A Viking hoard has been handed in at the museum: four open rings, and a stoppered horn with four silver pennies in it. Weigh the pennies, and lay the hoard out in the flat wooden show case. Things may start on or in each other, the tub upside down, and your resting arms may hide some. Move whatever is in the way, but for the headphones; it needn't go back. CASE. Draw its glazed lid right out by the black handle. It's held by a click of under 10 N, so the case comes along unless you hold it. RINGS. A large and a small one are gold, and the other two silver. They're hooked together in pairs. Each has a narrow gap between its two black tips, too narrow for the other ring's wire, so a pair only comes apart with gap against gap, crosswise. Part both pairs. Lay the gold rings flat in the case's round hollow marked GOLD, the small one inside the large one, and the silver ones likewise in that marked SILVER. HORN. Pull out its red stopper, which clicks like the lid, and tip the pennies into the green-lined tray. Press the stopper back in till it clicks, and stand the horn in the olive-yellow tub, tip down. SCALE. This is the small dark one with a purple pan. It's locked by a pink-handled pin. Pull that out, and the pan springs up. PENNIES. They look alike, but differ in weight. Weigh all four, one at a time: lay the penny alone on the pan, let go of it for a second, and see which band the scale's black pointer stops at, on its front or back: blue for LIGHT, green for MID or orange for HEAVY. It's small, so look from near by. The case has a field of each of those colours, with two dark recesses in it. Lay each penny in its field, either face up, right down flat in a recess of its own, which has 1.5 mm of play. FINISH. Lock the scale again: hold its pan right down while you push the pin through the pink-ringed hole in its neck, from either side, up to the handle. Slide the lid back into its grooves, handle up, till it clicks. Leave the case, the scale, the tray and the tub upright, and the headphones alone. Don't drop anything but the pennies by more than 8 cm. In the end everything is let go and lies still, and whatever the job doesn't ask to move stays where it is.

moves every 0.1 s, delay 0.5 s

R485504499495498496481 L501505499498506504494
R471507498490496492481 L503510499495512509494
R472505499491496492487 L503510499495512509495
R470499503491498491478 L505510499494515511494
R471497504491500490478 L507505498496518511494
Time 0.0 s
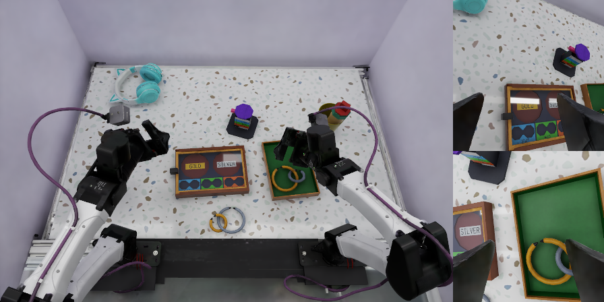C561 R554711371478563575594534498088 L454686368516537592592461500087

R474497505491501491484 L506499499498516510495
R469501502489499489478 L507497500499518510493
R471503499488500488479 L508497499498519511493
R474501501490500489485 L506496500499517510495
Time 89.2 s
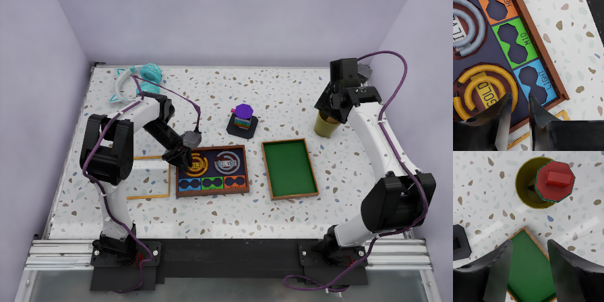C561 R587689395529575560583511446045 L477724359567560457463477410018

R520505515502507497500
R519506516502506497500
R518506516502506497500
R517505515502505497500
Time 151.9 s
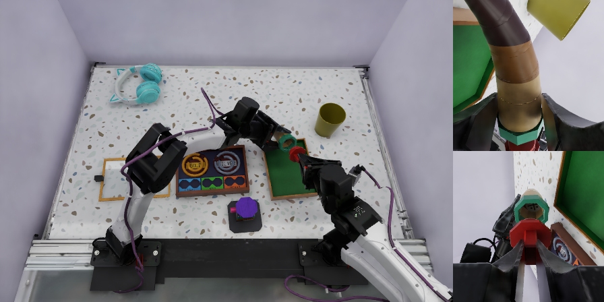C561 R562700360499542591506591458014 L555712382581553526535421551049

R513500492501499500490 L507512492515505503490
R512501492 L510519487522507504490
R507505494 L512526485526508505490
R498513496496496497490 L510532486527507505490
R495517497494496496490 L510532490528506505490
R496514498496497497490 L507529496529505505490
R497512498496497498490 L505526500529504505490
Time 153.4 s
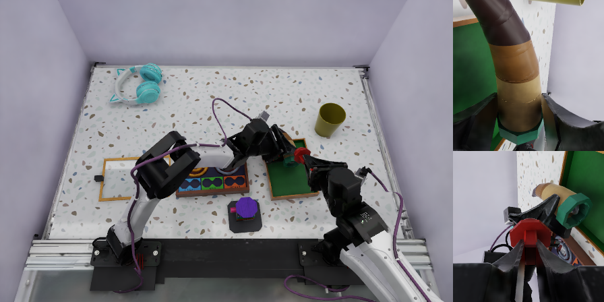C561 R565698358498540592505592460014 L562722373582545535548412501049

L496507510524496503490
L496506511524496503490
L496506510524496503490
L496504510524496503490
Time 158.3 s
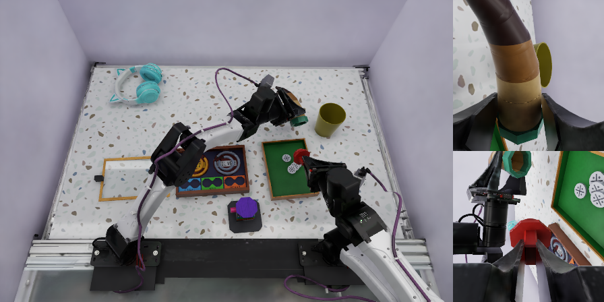C561 R565700358498541591507591459014 L568711407577535554548413489049

L485464468479497490490
L486465472483498490490
L486467470482498490490
L488471471483498490490
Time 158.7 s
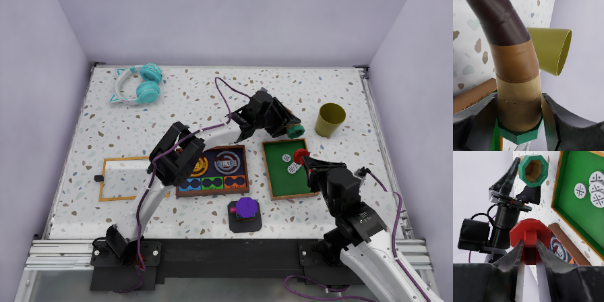C561 R565700358498541591507591459014 L564720398576549542546413518049

L488475471483499492490
R496503505505499503490 L493473482489499492490
R493506509509499505490 L499471492494500493490
R490509511512498506490 L501472496498501494490
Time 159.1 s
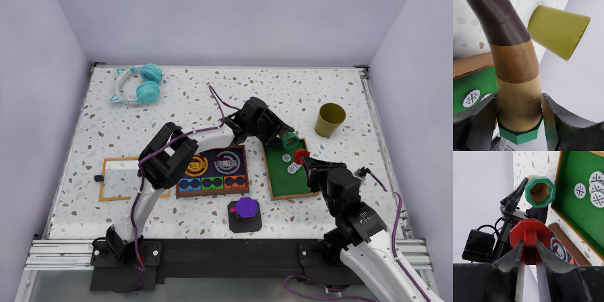C561 R565700358498541591507591459014 L559719389577554535542417537049

R491507509510498505490 L501474497499501495490
R492499510509498505490 L501475498500501495490
R492495510508498504490 L501475498500501495490
R492501509505498502490 L500477498500501496490
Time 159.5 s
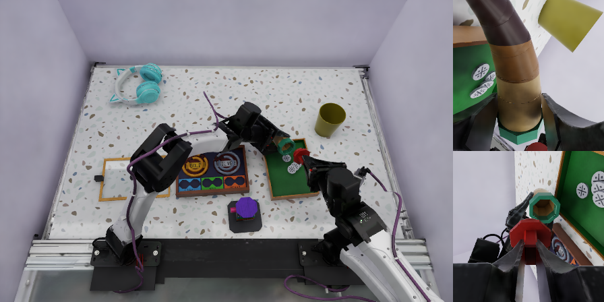C561 R565700359498540592506592461014 L555719383577556529538422550049

R494504505502498501490 L500484499500501497490
R495503505500499500490 L499494499
R497503505497500499490 L499503500
R497504506496500498490 L499506500
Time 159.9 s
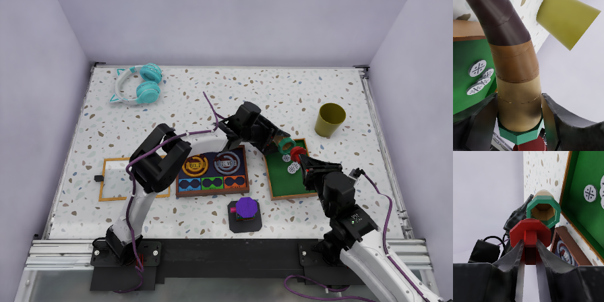C561 R563702362496532595502595468014 L555717383578555529536422551049

R498500504 L500506500
R498492503 L500506500
R499489502503500501490 L499506500
R499490502503500501490 L499506501
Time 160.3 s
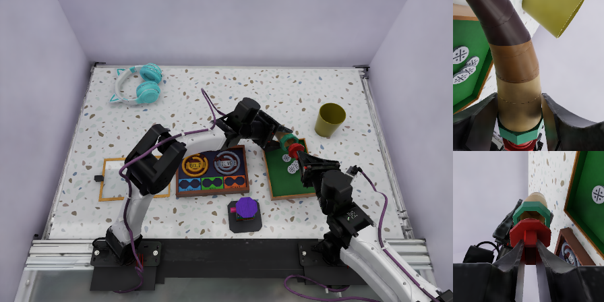C561 R562703364496531595501595469014 L556711382581551528534420550049

R499489502503500501490 L499506500
R499490502503500501490 L500506500
R499491501 L500506500
R500494501 L500505500
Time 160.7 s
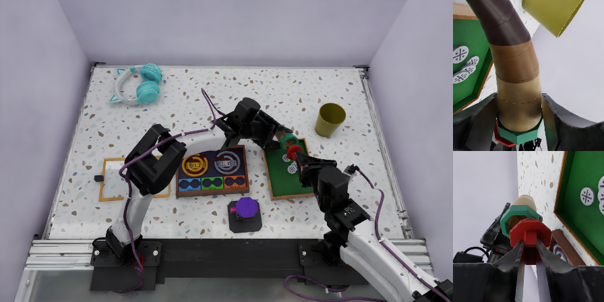C561 R562706365497536593504593464014 L556710382581551528534420550049

R500497500 L500505501
L500504501
L500504501
L500504501
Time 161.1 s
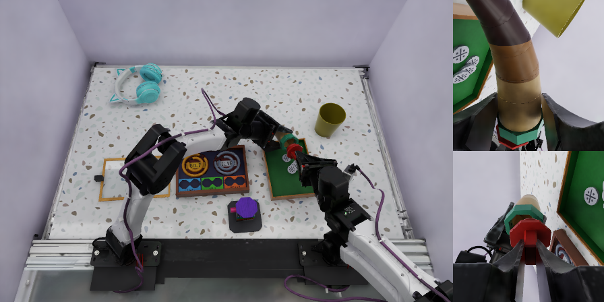C561 R562705365497535594503594465014 L556711382581552528534420550049

L500503501
L500503501
hold
hold
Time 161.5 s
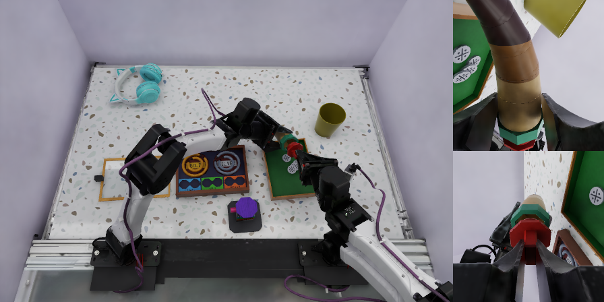C561 R562703365497533594503594467014 L556711381581552527534421550049

hold
hold
hold
R501501500
R498503502497499499490
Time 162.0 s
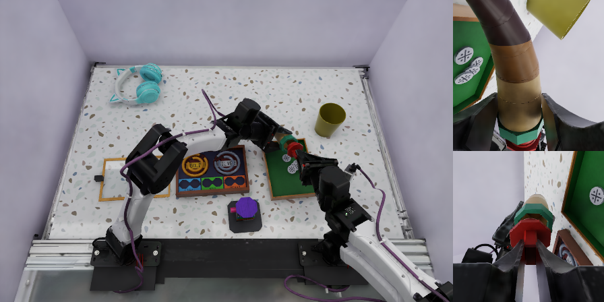C561 R562703365497533594502594467014 L556712381581553527535421551049

R495505504495498498490
R493505503495498498490
R495507501496498498490
R498505499
R498504498
R499505501497499499490
R499505503496500499490
R499505504496500498490
R497505505495500498490
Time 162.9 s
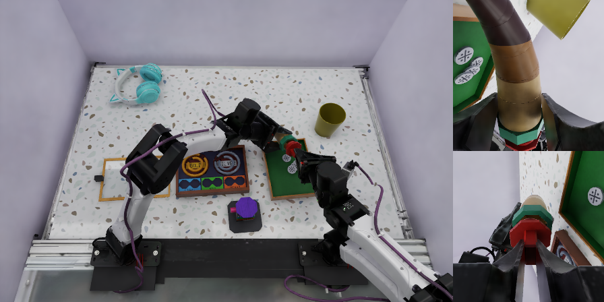C561 R561704367497536593504593464014 L556712381581553527535421551049

R498507505495500498490
R498505505495500498490
R499505505496500498490
R498506505495500498490 L501498498
R499506503496500499490 L501498498
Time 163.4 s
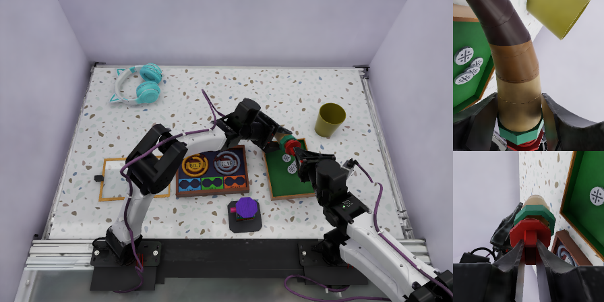C561 R560703368497538593505593463014 L556712382580553527535421551049

R500505501497500499490 L502498496
R501506499 L503498494
R501507498 L504496494500503499490
R501507498 L504496494
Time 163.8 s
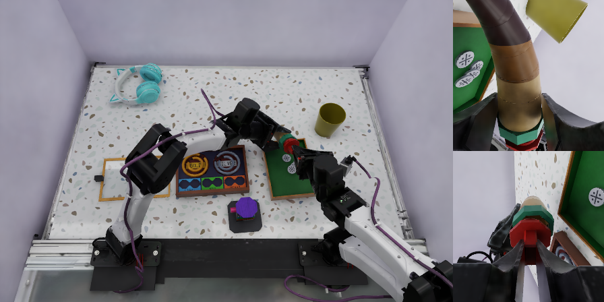C561 R560704369498541591506591460014 L555712383580553529534421551049

R501507498 L504496494
R501507498 L504496494
R501507498 L503497494
R501506498 L503496494
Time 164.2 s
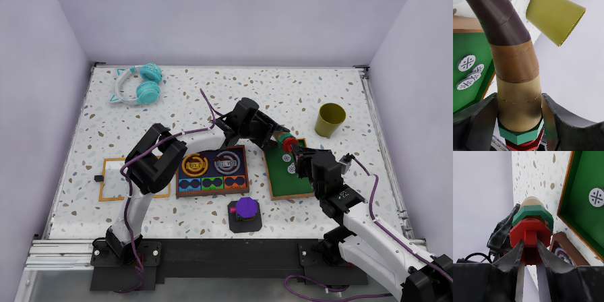C561 R559704370498542591507590458014 L554713384579554530534421551049

R501506498 L503496495
R501505498 L503496495
R501505499 L503496495
R501505499 L503496495
R501504499 L503496495
R501503499 L503496496
R501503499 L503496496
R501503499 L503496496
R501503499 L503496497
R501503499 L503496497
R501503500 L503496497
R501503500 L503496497
R501503500 L503496497
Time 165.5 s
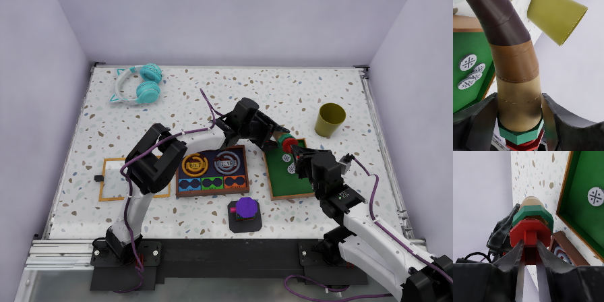C561 R559704370498543590507590457014 L554713384579554529535421551049

R501503500 L503496497
R501502500 L503496497
R501502500 L503496497
R501503500 L503496497
R501500495 L503496497
R501497490499499500490 L503496497
R502497488501499500490 L502496498
R503499488501499500490 L501497499
R502501492 L499499503
R502502495505499503490 L496502507501497501490
R502504497509499504490 L494502510501496501490
R501504497509499505490 L494502510501496501490
R499499500507498503490 L492503517501493501490
R498497501504498502490 L490503519501492501490
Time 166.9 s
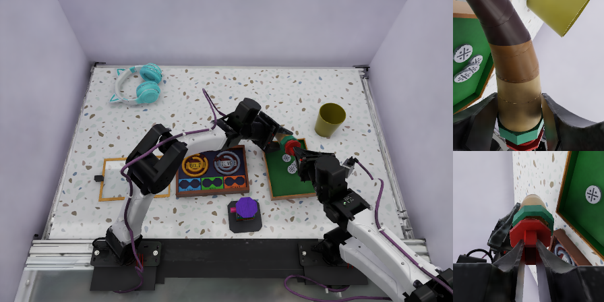C561 R560703367498542591506591458014 L556712381581553526535421550049

R498497501503498501490 L491503518501492501490
R497497501 L492503515501493502490
R497498501 L492504514501493502490
R498498500 L493504513501494502490
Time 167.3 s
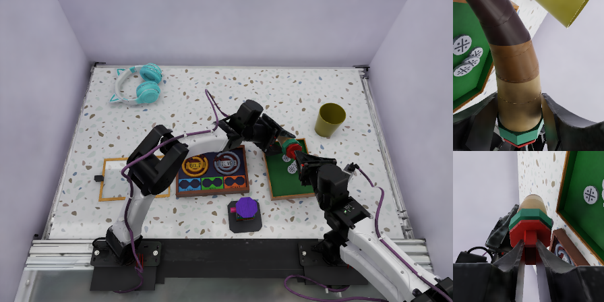C561 R561705366496536593503593464014 L558712377583552522537421549049

R498498500 L494503510501496502490
R498498500 L495503507501497501490
L496503505
R500497501 L498504499
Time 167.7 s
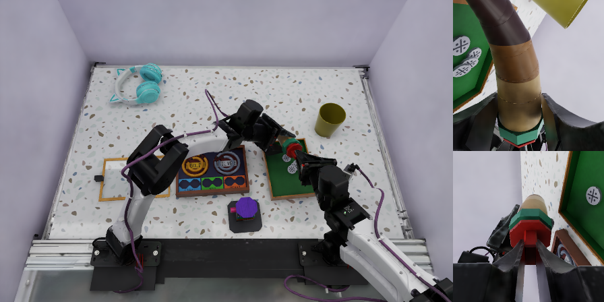C561 R562705366496535594502594465014 L558711378583552523536421549049

R500496501 L500505493
R501496501 L501506491498502502490
R501496501 L501505491498502502490
R501496501 L501504492498502502490
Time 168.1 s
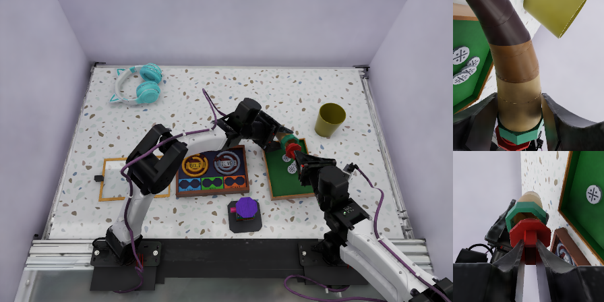C561 R561705366495534594502594466014 L557711382581552527534420550049

R501496501 L500504494
R501496501 L499504495
R501497501 L499503496
R500497501 L500502496
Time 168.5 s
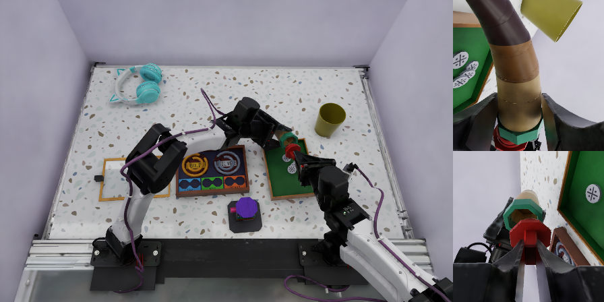C561 R561705366494534594503594466014 L556711383581551530533420550049

R500497501 L500501497
R500497501 L501499497
R500497501 L501498498
R500497501 L501498498
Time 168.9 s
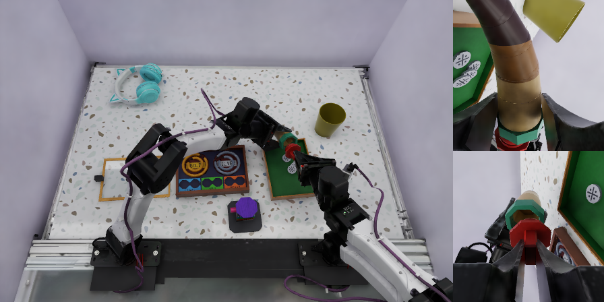C561 R561705366494534594503594466014 L555712383580552529533421551049

R500497501 L502498498
R500497501 L502498499
R500497501 L501498499
R500497501 L501498500
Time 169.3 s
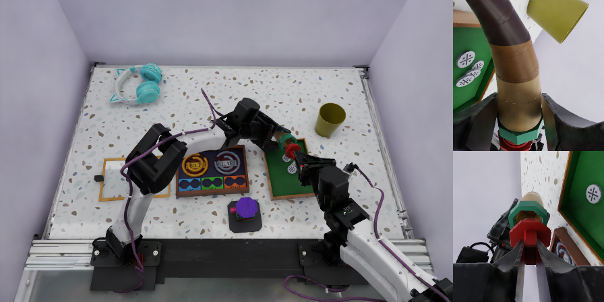C561 R561705366494534594503594466014 L555713383580554528534422551049

R500497501 L500498501
R500497501 L500498501
R500497503499501500490 L500498501
R501498505498502499490 L500498501
R501499505 L500498501
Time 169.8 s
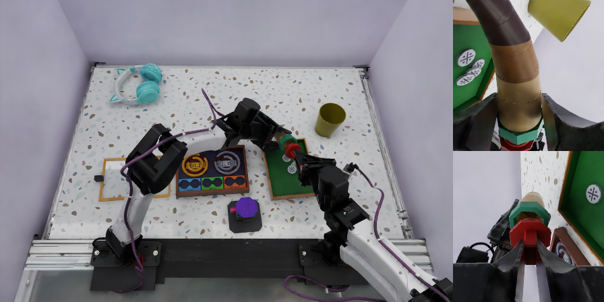C561 R561705366494534594503594466014 L555713382580554528535422551049

R501502502
R501503500
hold
R500502501
R499503503498500499490
R499503505497500499490
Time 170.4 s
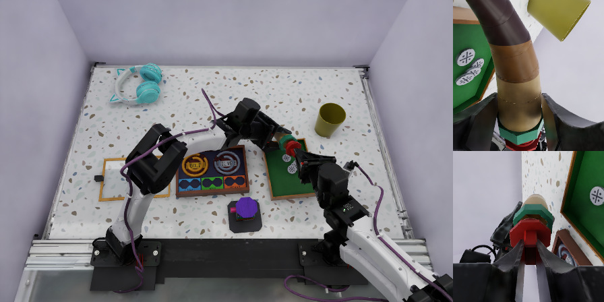C561 R561704367496535594503594465014 L555712382580553528535421551049

R498502506496500499490
R498500507497500499490
R498500506497500499490
R499503506496500499490
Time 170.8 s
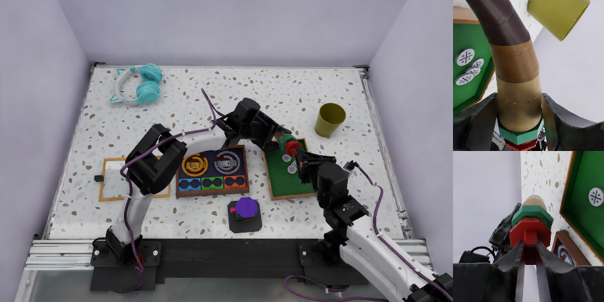C561 R561704367496535593503593465014 L555712382580553528535421551049

R499503506496500499490
R500502504
R500502502
R501504499
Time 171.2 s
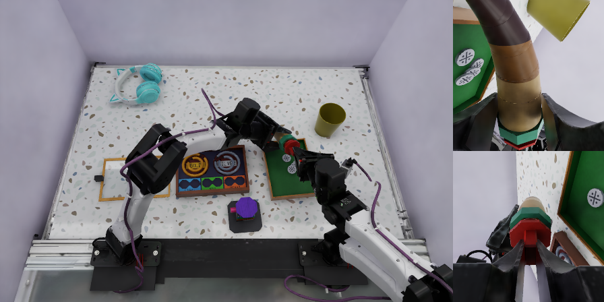C561 R560705369497538592505592462014 L555712382580553528535421551049

R502504499
R502504499
R502504499
R502504499
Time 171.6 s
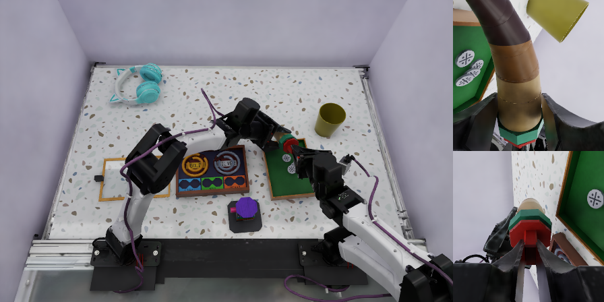C561 R559706371497542591506591458014 L555712383580553528535421551049

R501504499 L501499499
R501504499 L501500499
R501504499 L501500499
R501503499 L501499499
R501504499
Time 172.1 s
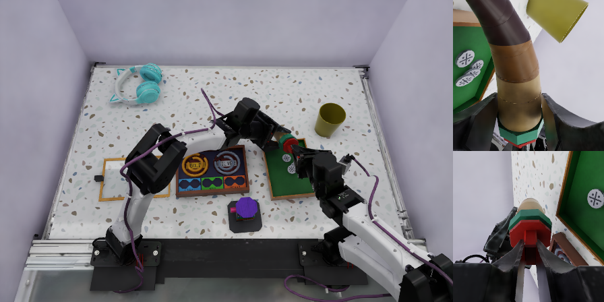C561 R559706371497542591506591458014 L555712383580553528535421551049

R501503499
R498504502
R495506505500500499490
R494505509
R493504511502500500490 L501500498
R494503509 L503499495
R496501505 L505498492500503498490
R497500502 L506498491499504498490
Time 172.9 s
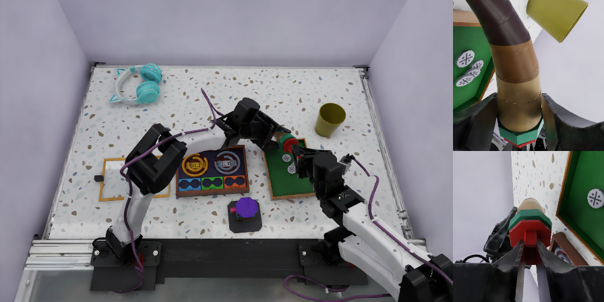C561 R559706371497542591506591458014 L555712383580553529535421551049

L506498492499503498490
R498502500 L506497492499503498490
R499500498 L505498492499503498490
R501498495 L505498492499503498490
